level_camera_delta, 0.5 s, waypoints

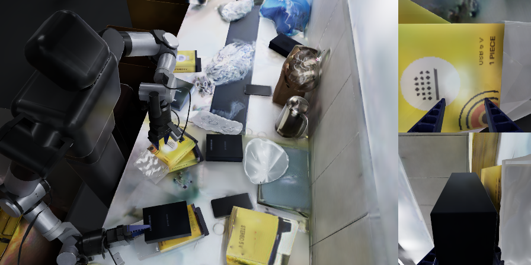R -188 1065 264, 98 0 18, 1 100 0, 50. L -162 1030 608, 0 97 -26, -64 -20 -74, 45. Camera 1159, 0 84 55, 100 0 0

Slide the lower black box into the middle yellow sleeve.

R397496620497430503457 L500500500500500500499
